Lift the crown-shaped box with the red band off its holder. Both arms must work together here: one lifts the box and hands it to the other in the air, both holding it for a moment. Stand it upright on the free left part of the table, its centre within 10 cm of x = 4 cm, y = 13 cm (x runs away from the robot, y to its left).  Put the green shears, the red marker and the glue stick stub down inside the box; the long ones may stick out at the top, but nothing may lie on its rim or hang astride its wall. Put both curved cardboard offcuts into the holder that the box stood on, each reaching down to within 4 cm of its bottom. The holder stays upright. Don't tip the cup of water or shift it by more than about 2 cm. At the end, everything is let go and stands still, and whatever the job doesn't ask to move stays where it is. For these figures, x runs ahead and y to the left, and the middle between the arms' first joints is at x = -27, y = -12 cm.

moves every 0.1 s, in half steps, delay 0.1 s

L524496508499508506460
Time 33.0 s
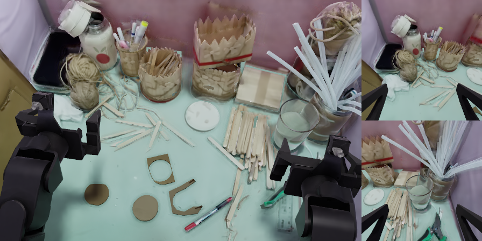C560 R560659328514536592599502484099e551670211 L448660347516537591599497484099e419671234

L548490519498514511460
L585476537499526518460
L605472550498534525473
L614472555498538527489
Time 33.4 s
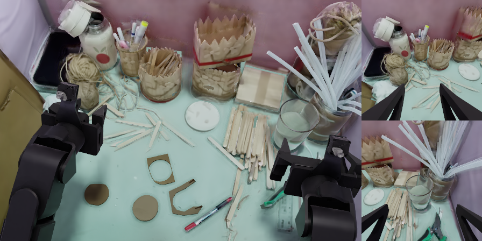C560 R560659328515536592599502484099e551670211 L460658350525542587595505470045e420670243

L610476553496536527500
L609480551494536527500
L611480551496536527500
L613480551496536525500
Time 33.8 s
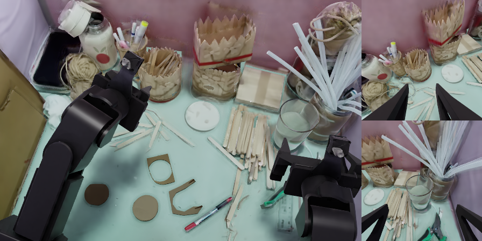C560 R560659328515536592599502484099e551670211 L483653359538551577581522446038e423665266

L617482548494536525500
L623482547492536524500
L627480547492536524500
L608484544491532522500
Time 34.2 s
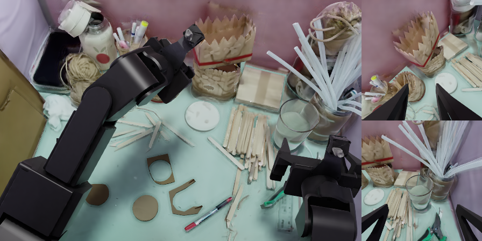C560 R560659328515536592599502484099e551670211 L505648368545562565559534427038e431653288

L597490537491528520500
L567498528494518515500
L549502516493512509500
L525506506494506503500e506472523
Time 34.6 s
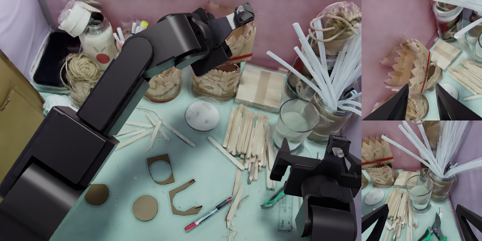C560 R560659328515536592599502484099e551670211 L520645375547569555541538417038e440640303

L512506502e498484512
hold
L497498507
L497498507
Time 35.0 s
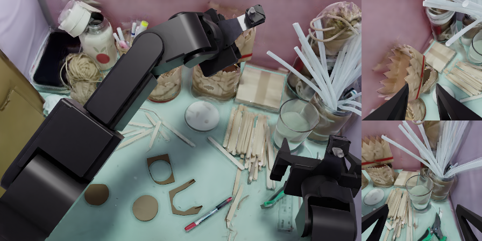C560 R560659328515536592599502484099e551670211 L524646374548571551538536415038e442638305

L497498507
L497498507
L497498505
L496500503
L496502503
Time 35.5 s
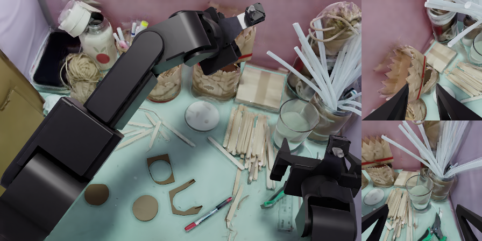C560 R560659328515536592599502484099e551670211 L524646374548571552539536415038e442637305

hold
hold
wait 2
L501502518498500498500
L502508538495502497500
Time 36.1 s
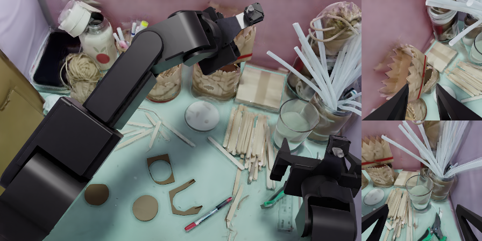C560 R560659328515536592599502484099e551670211 L524646375548571552539536415038e442636306

L501516555492502499500
L499522559488502500500
L505544542482498503500
L510560523481496507500
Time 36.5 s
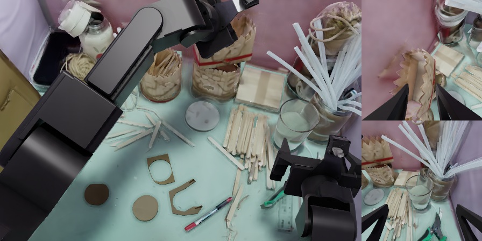C560 R560659328515536592599502484099e551670211 L523648385550572548538532413038e443628311

L522568501481498507500e530470513
L529564491483500507500e534470511
L523542492489502508500
L517528495493500505500
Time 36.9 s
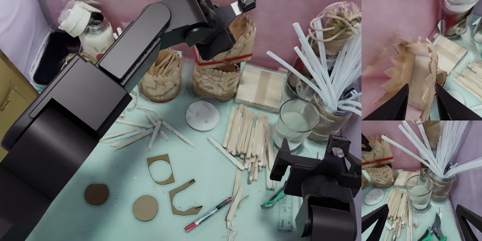C560 R560659328515536592599502484099e551670211 L524659388546579541540523411038e446622314

L519514491
L518506489
L518500489
L518500489
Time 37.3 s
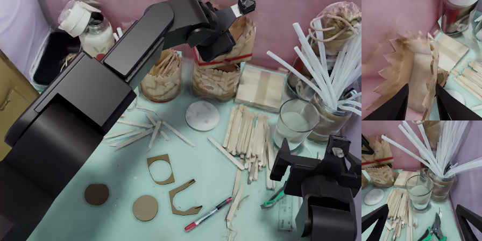C560 R560659328515536592599502484099e551670211 L524661389545580539541521411038e448621315

L518500489
L518500489
L517500491
L509502494
hold
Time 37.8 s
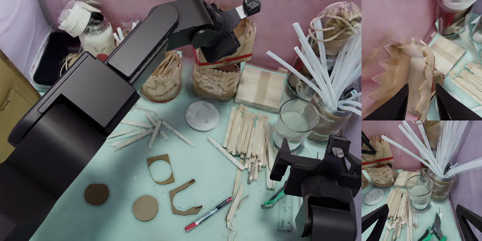C560 R560659328515536592599502484099e551670211 L526661388546580539539521410038e449621314

hold
hold
hold
L500502500500500502461
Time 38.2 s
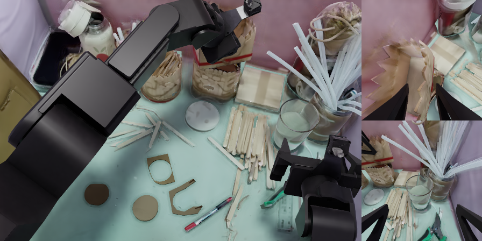C560 R560659328515536592599502484099e551670211 L526661388546580539539521410038e449621314

L500502500500500502461
L500500500500500500476
hold
hold
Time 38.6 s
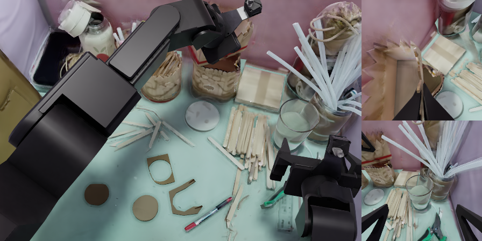C560 R560659328515536592599502484099e551670211 L526661387545580539539522410002e449621314

hold
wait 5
L500490498
L499480496
L485468470492506487498
